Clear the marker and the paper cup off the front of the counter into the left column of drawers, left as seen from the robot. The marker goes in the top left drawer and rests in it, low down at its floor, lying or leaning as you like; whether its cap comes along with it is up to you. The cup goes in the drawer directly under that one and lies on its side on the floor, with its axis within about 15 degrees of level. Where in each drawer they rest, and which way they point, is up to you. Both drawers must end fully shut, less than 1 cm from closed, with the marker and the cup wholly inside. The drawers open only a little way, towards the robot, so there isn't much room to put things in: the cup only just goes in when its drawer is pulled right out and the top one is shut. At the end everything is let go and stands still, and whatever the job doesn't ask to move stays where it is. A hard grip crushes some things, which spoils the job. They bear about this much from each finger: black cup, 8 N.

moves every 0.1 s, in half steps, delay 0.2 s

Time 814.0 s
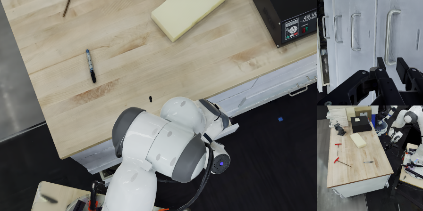C575 R514900336468582547466444576024e495738294

R502506500
R502506500
R502506500
R502506500
R502506500
R502506500
R499512506
R496518511
R490532522
R483544536
R480552541
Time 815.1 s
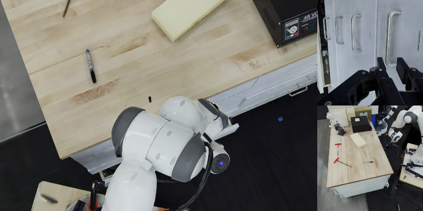C575 R514900335468583546467444576024e495739294

R480556543
R485552538
R490546533
R495536528
R498526524505504497500
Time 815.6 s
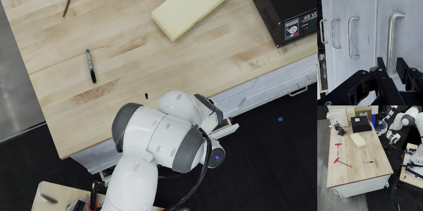C575 R510908340466583545467445576024e495744299

R501518518505504497500
R501512514505504497500
R502508513
R500506512
R500504512505502497476
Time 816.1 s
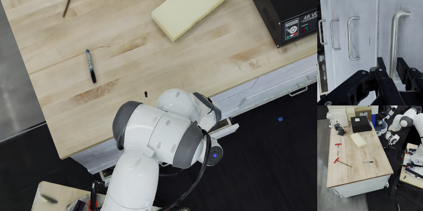C575 R509911342467583545468445577024e495748301

R500504512505500497476
R500504508503500496479
R501504504502500498489
R502504502500500498492
R502504502500500498492
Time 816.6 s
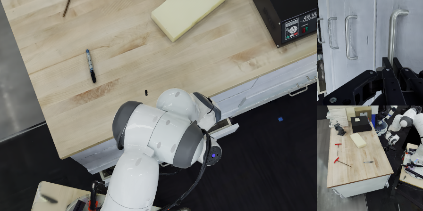C575 R509911343468582547468444576008e495748301

R502504502500500498492
R502504502
R502504502
R502504502
R502504502
R505504495
R508504487
R519502465
R529502442
R543500410
R555498380
R564496363
R568494356
R558494373
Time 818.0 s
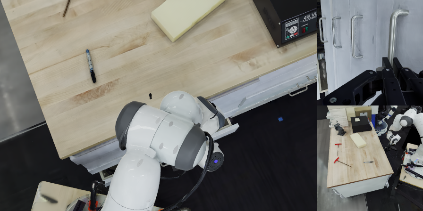C575 R511911338468582548467443575009e497748300

R550492395
R537492423
R526490446
R519490463
R515490472
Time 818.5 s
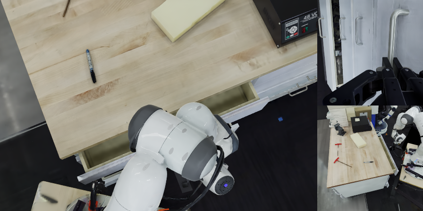C575 R519911320469583547467444576009e503746296

R515488476
R513488476
R512488478
R512488478
R512488478
R512488478
R512488478
R512488480
R509488485
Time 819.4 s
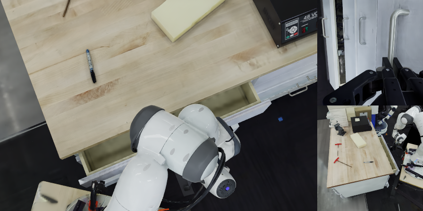C575 R520911317469583546467445577008e504746296

R509490485
R509490485
R511490486
R511490486
R511490486
R509490485
R511490486
R511490486
R509490485
R509490485502500500516
R511490486502500500516
R509490485502500500515
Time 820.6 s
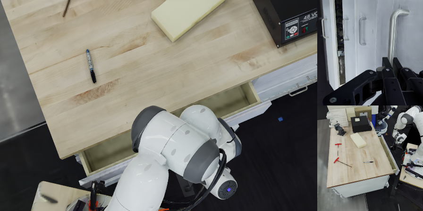C575 R521911317468583547467444576009e505746295

R501490494502500500507
R492492500
R491494502
R489496506
R490496510
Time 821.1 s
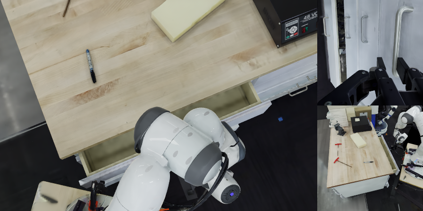C575 R523910314469582547467444576024e506746294

R492498513
R492498511
R493500507
R495494503
R500488500
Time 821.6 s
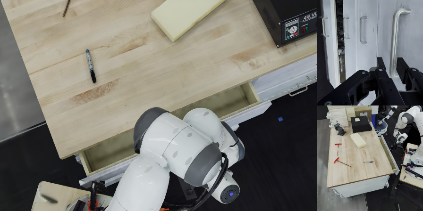C575 R522909315468582548467443575024e506745294

R500462498496498499500
R500440498493496497500
R496394501481480490516
R491354506473468483516
R478322518466454475513
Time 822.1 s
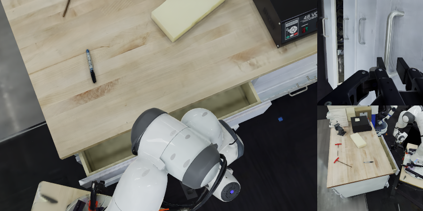C575 R522905314467583545463445575026e503740291

R466314528467452471500
R465352524476464477500
R445370532482464478500
R431382534482458478500
R408394556484450477500
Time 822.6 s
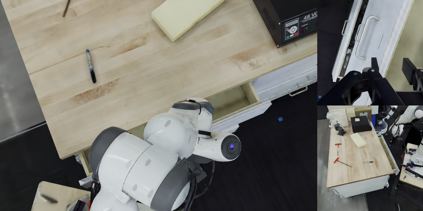C575 R519878320471594518434467567041e484719276

R385398584490446476500
R367412601496446477500
R362426605498446479500
R362448605501448482500
R364464607501450482500
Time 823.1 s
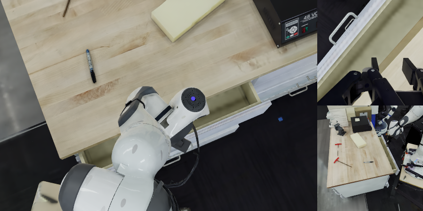C575 R499858334483599502409484539041e474710260

R362490607505454485500
R360510608508456487500
R357536610512460488500
R357556614516462489500
R361566610516464491500
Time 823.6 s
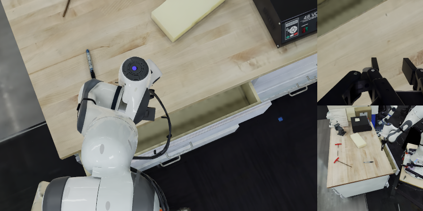C575 R469850353492599506400492505041e467710260

R368570608516464491500
R390566598514470492500
R411560587511474494500
R441550566507480495500
R464542552503486494500
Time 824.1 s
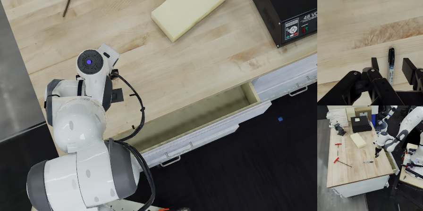C575 R442856370493598518402497481041e458716272

R485534536501492496500
R498528524
R503526515
R506526511
R506526509
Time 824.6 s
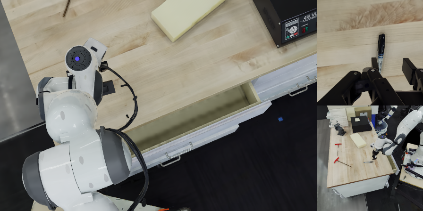C575 R435859376493597521404499473041e454720278

R506526509
R504524509
R504518509
R505510507
R504502503
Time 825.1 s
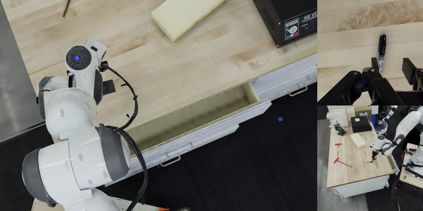C575 R435861377494598520404499473041e454721280

R502496500
R501494496
R499494496
R499496494
R499496494
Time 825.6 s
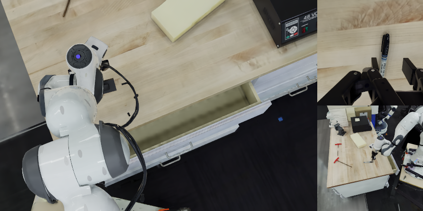C575 R436862378494598520404500473041e453723282

R499496494
R499496494
R499496494
R499496494
R499504496
R499514496
R496540501
R495564507
R493584513
R492594523
R493584527
R494572529
R495552528
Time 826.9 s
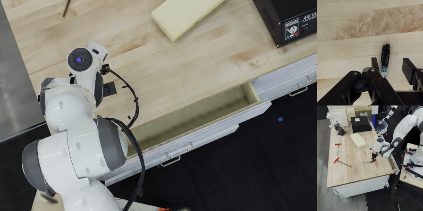C575 R435871377495598518404500472041e452726286

R496538524
R494526521
R494518519
R495516517
R495514517
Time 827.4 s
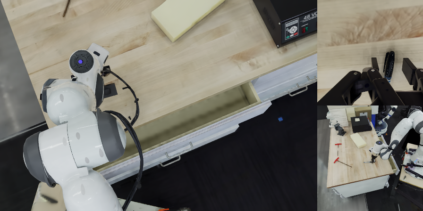C575 R435878378495598518404500472041e450731291

R495514515504502503460
R495516515504502503460
R497514514504502501463
R498512510502502500472
R499508506500500500482
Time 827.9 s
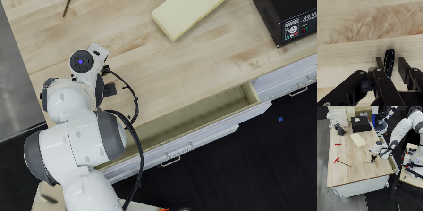C575 R435878379495598519404500473023e451732291

R500504502500500500487
R500504498500500500487
R501504496500500500487
R501504496
R501504496
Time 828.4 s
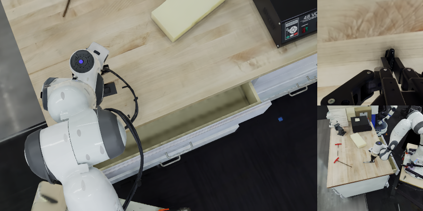C575 R435879381494598520404500473014e451732292

R501504496
R501504496
R501504496
R501504496
R501504496
R501504496
R501504496
R501504496
R501504496
R501504496
R501504496
R501504496
R501504496
R501504496
R501504496
R501492496
R501482496
R501448496
R501416496
R512384488496500499490
R525362474492498500490
R560372442486496499490
R591394413482494501490
R631428384475490501490
R655454366473490503490
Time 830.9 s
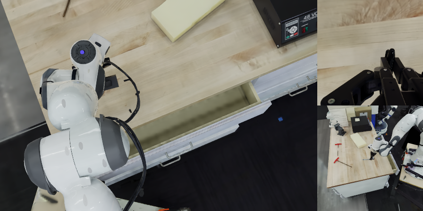C575 R438865381493598519404498473014e454725285

R667468358471490505490
R665472356470490507490
R657472356470490509490
R652470360470490509490
R648470363472488509490
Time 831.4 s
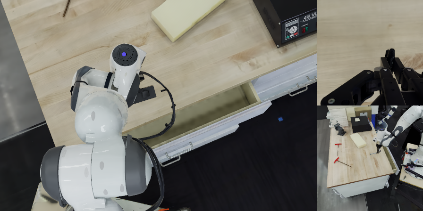C575 R468862361492600501406493468014e465717276

R649472365472488507490
R653472366471488505490
R655474366471488505490
R649482377473488505490
R645488389473488503490
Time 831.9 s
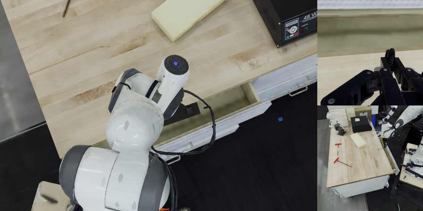C575 R499862339487598483408482464014e475715272

R626516424477490502490
R612544454480492500490
R588570486484494499490
R570584505486496497490e545568586
R552572516492498499490e538558568
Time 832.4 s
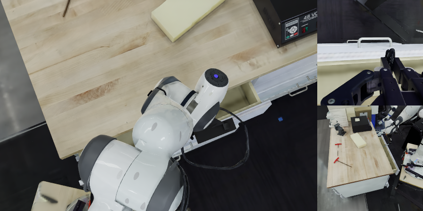C575 R523866323485595472411475462014e482718275

R537554519
R528524515
R518500514
R510486512
R506480509
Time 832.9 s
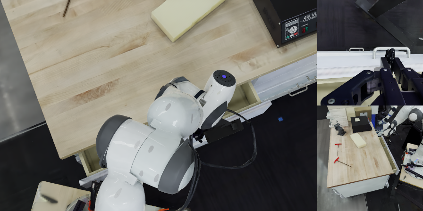C575 R530880324486593467412473461014e488728287

R505478505
R502480500
R500482498
R497484495
R495488493
